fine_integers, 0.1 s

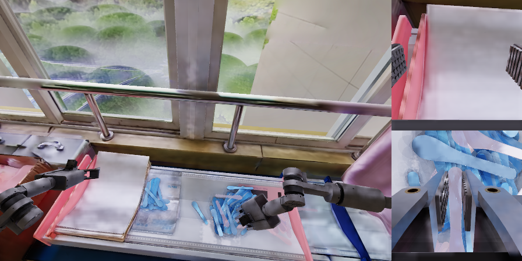R 356 -180 51, 21 22 -95, 82 50 30, 11. L 481 439 161, 72 0 -69, 0 -100 -1, 81. Base. Camera 58 4 808, 72 1 -69, 4 -100 3
35563,-18010,5076,14679,26484,4570,1146,48112,43890,16056,-28846,94,-12281,8060,0,0,0

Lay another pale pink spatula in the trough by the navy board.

35535,-17974,6991,14684,26478,4565,1052,48096,43911,16080,-28844,83,-12287,8060,-17,-5,2
